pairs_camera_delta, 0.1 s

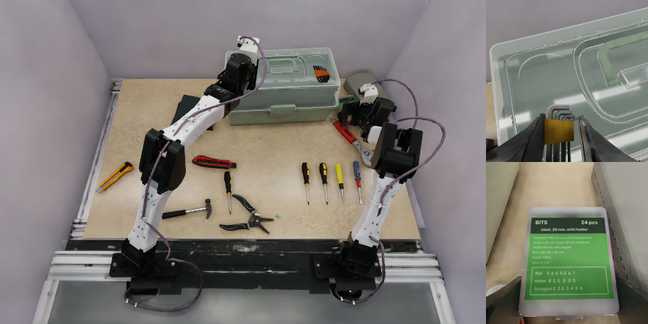R 429 -200 1189, -19 -61 77, 98 -18 10, 82. L 12 -299 1007, 21 -66 72, 97 21 -9, 35. Camera 975, 1 -48 -88

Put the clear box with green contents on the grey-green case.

R: position x=-1 y=-17 z=-34 rotation rx=+0.3 ry=-0.1 rz=-0.1 grip=-40 | L: position x=-5 y=-2 z=+7 rotation rx=+0.4 ry=-0.2 rz=-1.6 grip=-35
